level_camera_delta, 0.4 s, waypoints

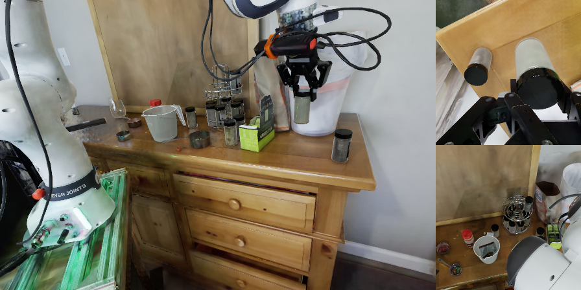R 220 178 609, 19 97 14, -67 2 75, 43. Camera 373, -5 44 89, 99 11 0

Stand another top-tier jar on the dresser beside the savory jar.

R530564471503499500460
